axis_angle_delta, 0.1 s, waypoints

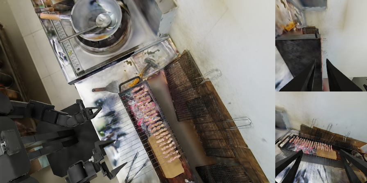R 428 -226 534, 94 -2 -33, 8 -95 29, 99. L 386 17 253, 100 -1 1, -1 -4 100, 29. Camera 561 -148 1289, 7 15 -99, 89 -45 -1

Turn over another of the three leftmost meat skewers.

left position: -0.1 0.1 0.1; rotation: -0.85 -0.02 -0.52 0.2; gripper: 2.8
